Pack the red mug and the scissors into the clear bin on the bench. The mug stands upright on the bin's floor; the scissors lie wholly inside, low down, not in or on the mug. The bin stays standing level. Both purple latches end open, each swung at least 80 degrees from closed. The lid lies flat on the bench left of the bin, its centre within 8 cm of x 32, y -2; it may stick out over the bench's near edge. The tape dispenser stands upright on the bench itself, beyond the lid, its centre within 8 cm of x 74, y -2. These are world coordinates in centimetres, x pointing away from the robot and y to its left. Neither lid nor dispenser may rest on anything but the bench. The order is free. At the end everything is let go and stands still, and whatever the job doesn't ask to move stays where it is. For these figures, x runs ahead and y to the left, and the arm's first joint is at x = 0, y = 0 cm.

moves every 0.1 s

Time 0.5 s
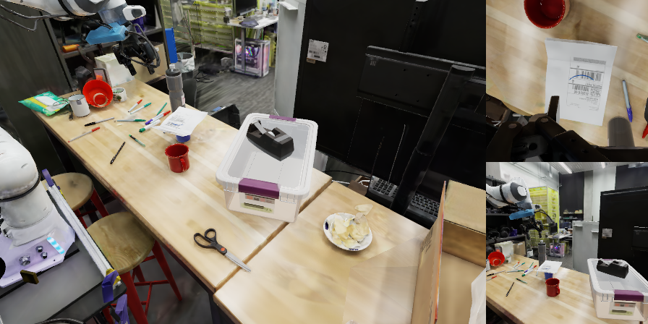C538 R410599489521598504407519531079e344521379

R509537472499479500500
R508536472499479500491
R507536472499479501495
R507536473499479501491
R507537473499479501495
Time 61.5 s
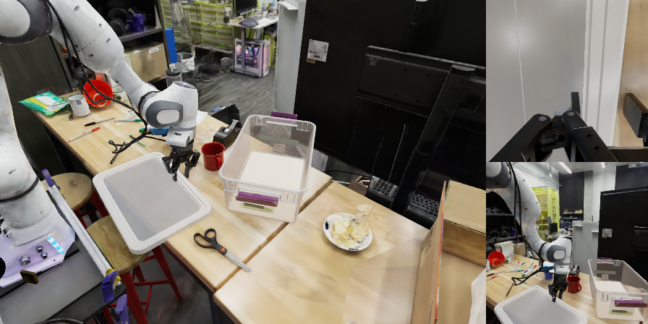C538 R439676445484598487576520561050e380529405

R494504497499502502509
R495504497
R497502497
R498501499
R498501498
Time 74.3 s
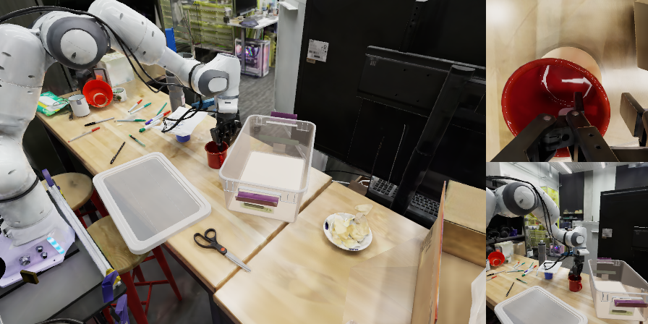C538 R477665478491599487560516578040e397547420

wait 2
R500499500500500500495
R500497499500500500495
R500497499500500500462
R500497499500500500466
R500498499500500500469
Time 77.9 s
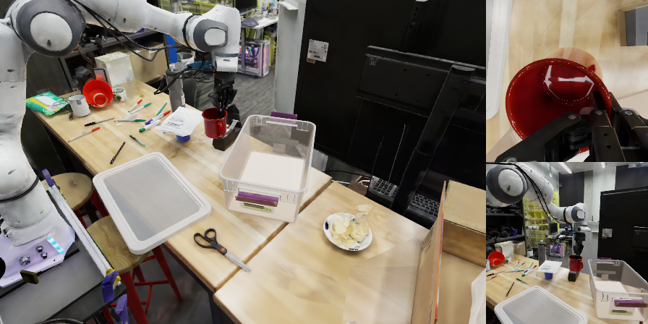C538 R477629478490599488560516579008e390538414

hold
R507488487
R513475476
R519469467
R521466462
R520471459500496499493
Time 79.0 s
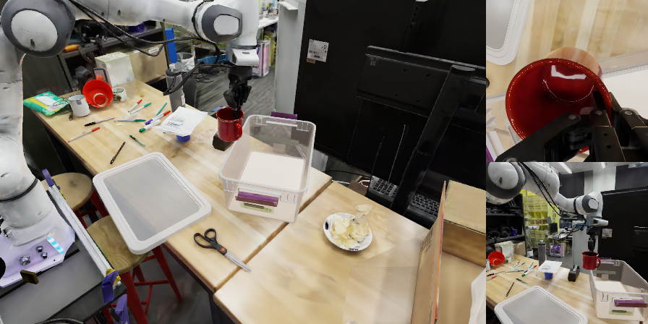C538 R491617454491599487549516586008e392536407

R521497456499486499493
R522498457500486498493
R523499458500486498493
R524501459500486498493
R523508460500485498493
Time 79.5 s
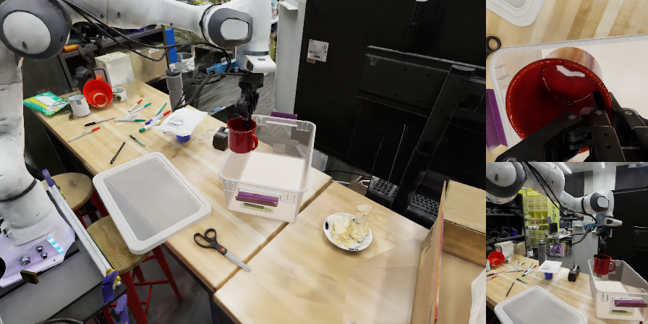C538 R500617438493599485534516593008e394536403

R523516463500484497493
R520529470500488497493
R516539476500492498493
R510546484500496498493
R507550491500497498493
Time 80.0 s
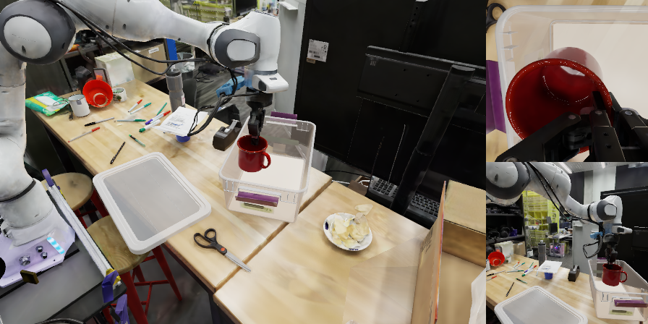C538 R506625428494599485524516596008e397538402

R504551496500498498493
R502550498
R501549499
R500548499501499497493
R500545499501499497493
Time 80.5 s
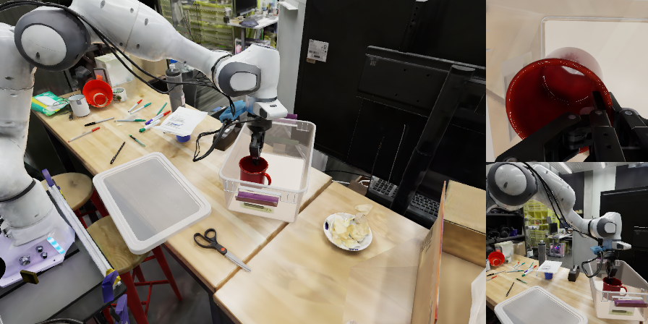C538 R507644428494599484523517596008e401542403

R499540499
R499534499
R500522500
R500517500
R500515500
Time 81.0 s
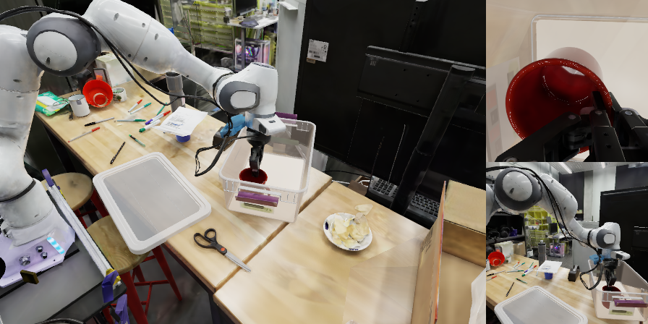C538 R507656427495599484522517596008e404545405

R499514500
R499514500
R499514500
R499513500
R499512501
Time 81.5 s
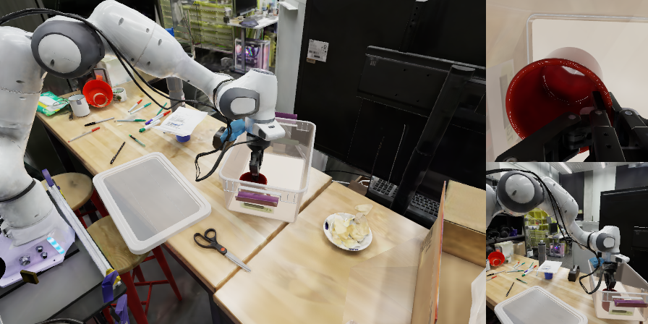C538 R507661427495599484522517596008e405546405

R499512501
R499509501
R499506501
R499504501501501498527
R499502501501501498527
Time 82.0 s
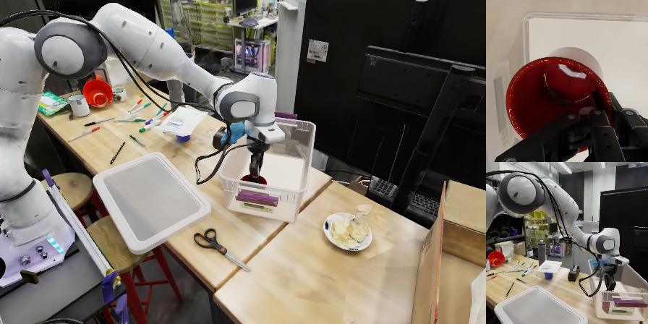C538 R507663427495599484521517596013e406547406

R498502501501502498525
R497502500501501499516
R496501500501501500508
R496499499
R497498499
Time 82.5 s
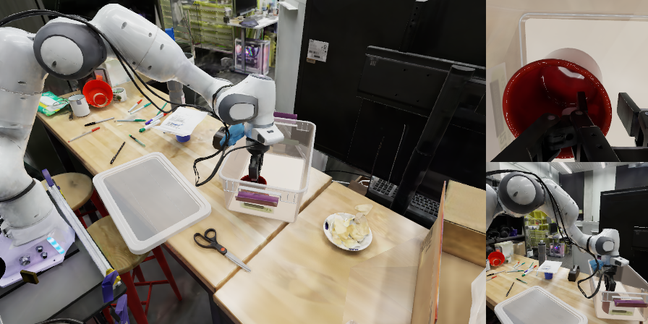C538 R507664427496599485523515596035e406547405

R498497500
hold
hold
hold
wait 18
R502481502
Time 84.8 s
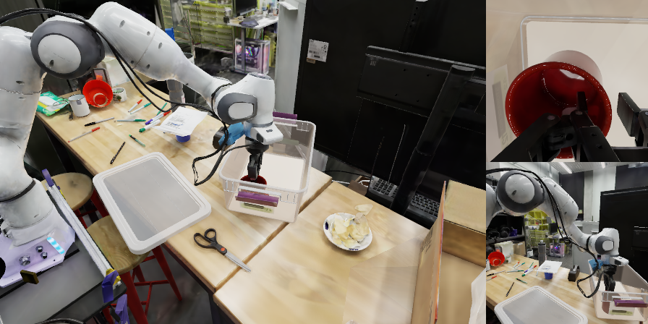C538 R506663427496599485523515596035e405546405

R503461505
R502438507
R500422508
R494419501
R489423493500500500500
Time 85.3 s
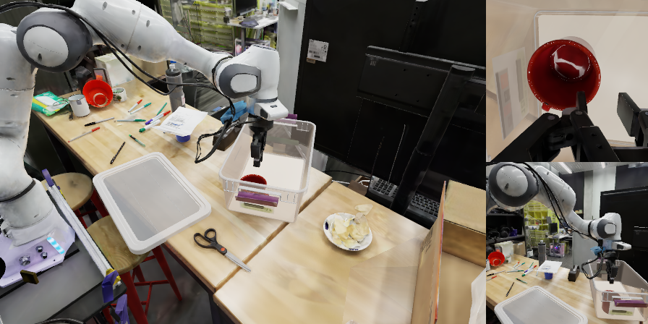C538 R508642429497599485524515596035e401541403

R482445480501503499500
R478464469502506499500
R474484460503508500505
R470496456503509500505
R468501457504509499505
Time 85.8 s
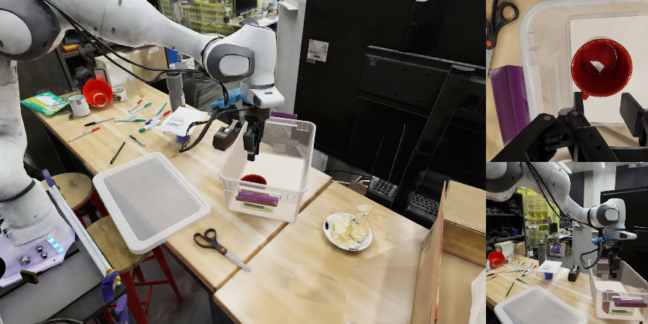C538 R504630418496599486530515594040e394534398

R468502460505509498500
R468501461506509498500
R468500462506509497500
R468500463507509497500
R468500464507509497500
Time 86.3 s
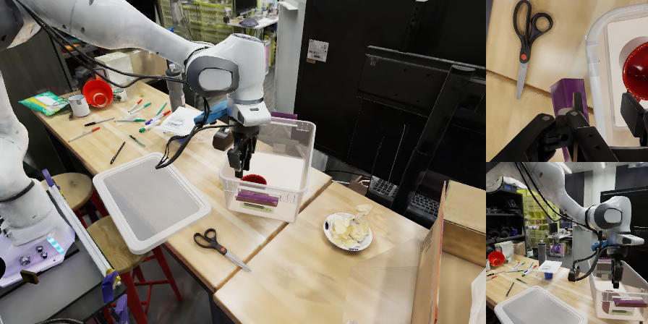C538 R495631399496599488542513590041e385528391

R468500465507510497506
R469500465507510497506
R470500465507509496506
R470501465507509496500
R470501466507509496500
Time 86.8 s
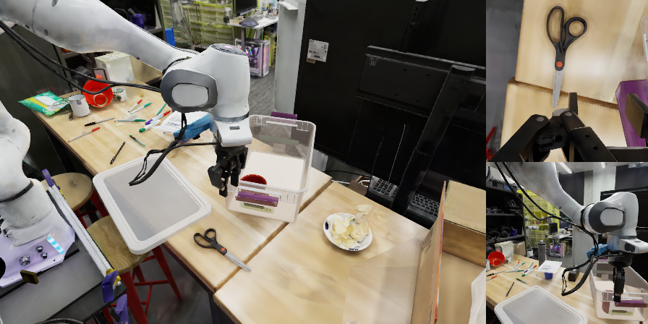C538 R488632384497600491551509585049e377525385

R471502466507509496500
R472506467508510496505
R473511468508510496505
R477522474507508496500
R481531480506505497500
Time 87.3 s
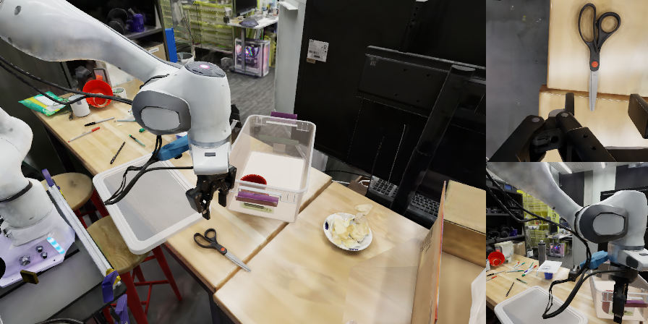C538 R479636367498600496563504577054e371523380

R487540491505502497500
R492545498505500498500
R497549503504499498500
R501551504503499498500
R503552504
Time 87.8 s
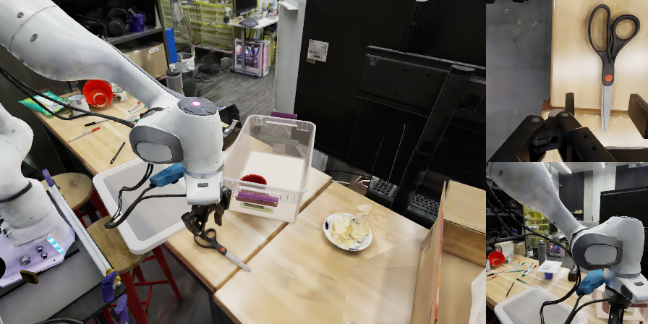C538 R476652365499600498564502576054e376525381

R503551505
R503536505
R504532507
R506528509
R507527510
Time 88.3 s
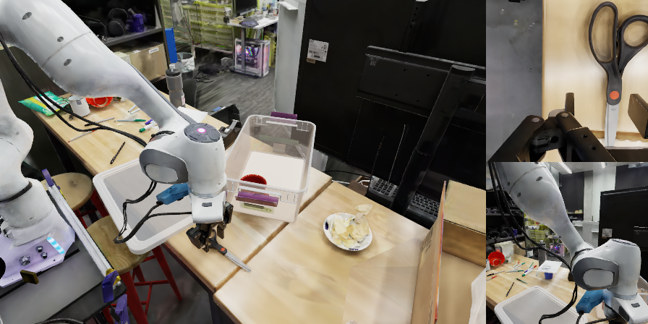C538 R477665367499600499564502576054e386528384

R506520507
R506518506
R507515505
R508513505
R508512505
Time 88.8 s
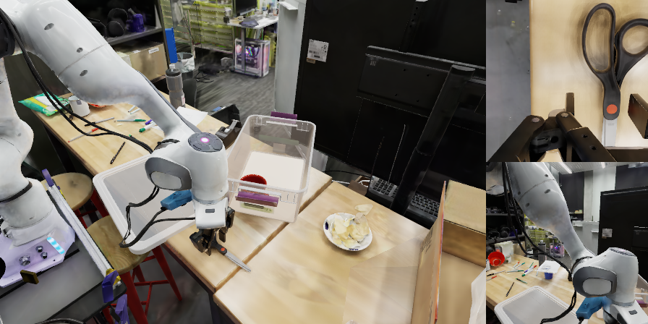C538 R478672369499600499564502577054e391531385

R507511505
R507511504
R507511504
R507510504
R506507503
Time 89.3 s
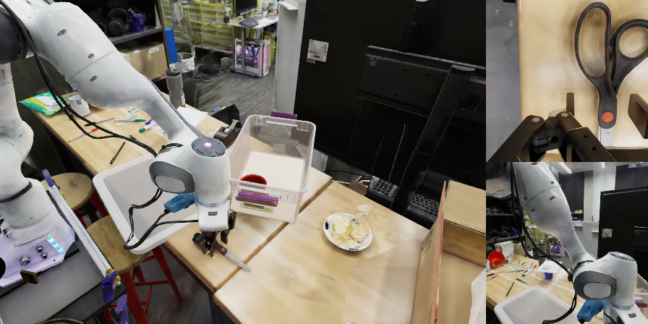C538 R479675370499600499564502577054e394533386

R505505502
R504502501
R504501501
R504500501
R504500501
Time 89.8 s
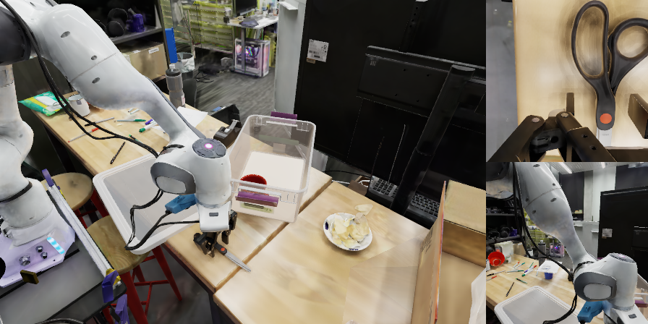C538 R480676370499600499564501577054e394533387

R503501500
hold
hold
hold
hold
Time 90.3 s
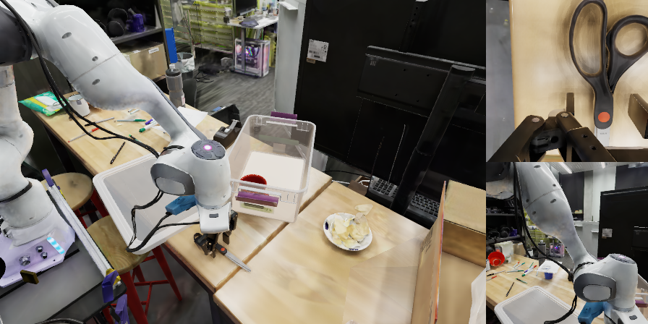C538 R480676370501600500564500577054e395533387

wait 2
R502503500500496500491
R505506500500492500491
R505506500500493500460
R504505499500496500460
R502503499500498500460
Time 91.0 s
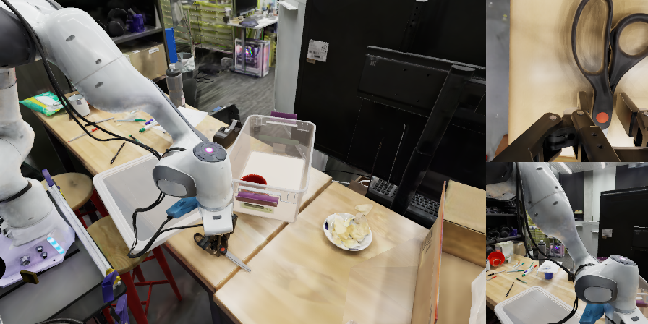C538 R481678370501600500559499581028e396534386

R501501500500499500468
R500502500500500501477
R500502501500500501482
R500502501500500501482
R500502501500500501482
hold
R499502500
R498502500
R498502500
R496490497
R494478494
R490458489
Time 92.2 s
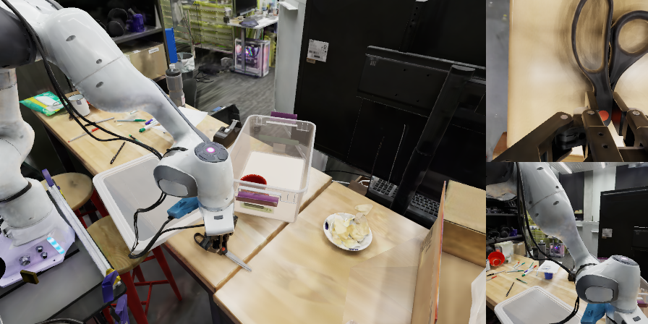C538 R482677370500600501558499581018e396534386

R487439484
R486420485
R486410489
R487430495
R488454499
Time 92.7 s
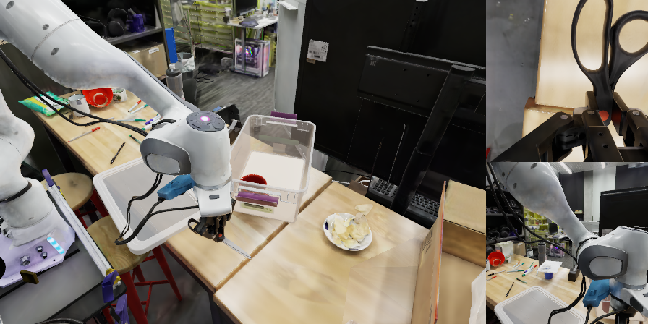C538 R481654365500600502557498582018e382527382

R489478500
R489492499
R491497499
R494497500
R497496501
